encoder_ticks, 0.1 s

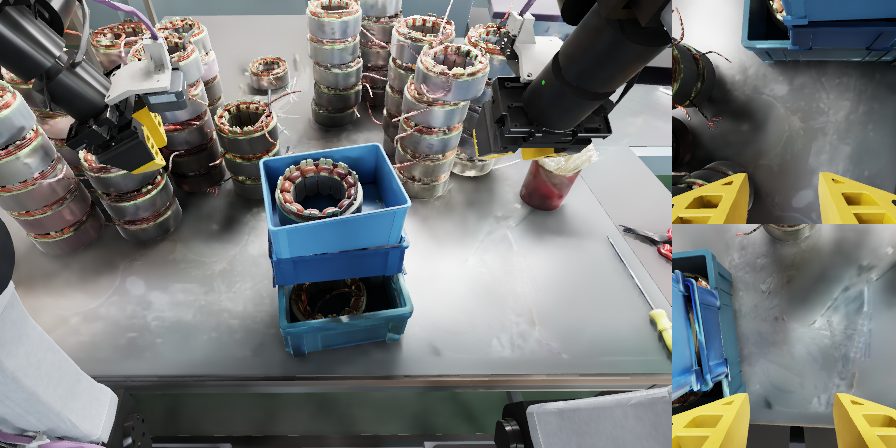R joints 2 77 93 -81 -2 1, 280 -217 295, 43 4 -90, 2 -100 -4, 38. L joints 10 97 107 -93 25 89, 317 215 271, 19 -40 -90, -97 -19 -12, 32. Camera -77 -14 556, 68 0 -74, -1 -100 -1
2070,2921,3109,1125,2031,2063,38,2167,3149,3266,991,2337,3059,32

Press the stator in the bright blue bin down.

1919,2897,3143,1053,1939,1871,38,2167,3149,3266,991,2337,3059,32
